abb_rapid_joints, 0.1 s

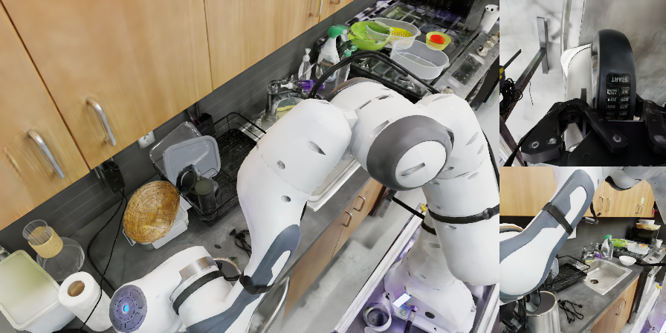R joints 28 32 29 -110 -32 118 159, 359 415 181, 3 -34 -94, 99 11 -1, 60. Camera 86 558 1052, 42 -50 -76, -76 -64 0
MoveAbsJ [27.8,32.2,28.6,-110.0,-32.3,117.8,158.6], vmax, fine, tool0;
g_MoveTo 60.1;

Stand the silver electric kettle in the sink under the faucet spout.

MoveAbsJ [28.0,32.7,28.5,-109.2,-32.3,117.5,158.5], vmax, fine, tool0;
g_MoveTo 59.9;
